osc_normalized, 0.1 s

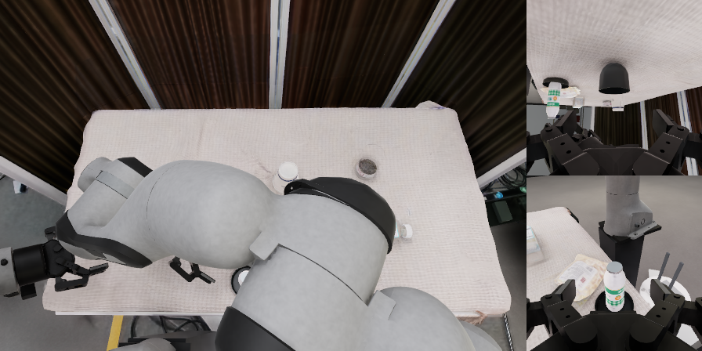R 230 80 150, -44 -76 -48, -86 50 -1, 85. L 262 364 136, 37 -80 -47, 91 42 0, 85. Camera 110 -4 879, 41 0 -91, 0 -100 1

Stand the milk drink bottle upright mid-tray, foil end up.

[-0.002, -0.003, 0.000, 0.000, 0.000, 0.000, -1.00, 0.000, 0.000, 0.000, 0.000, 0.000, 0.000, -1.00]
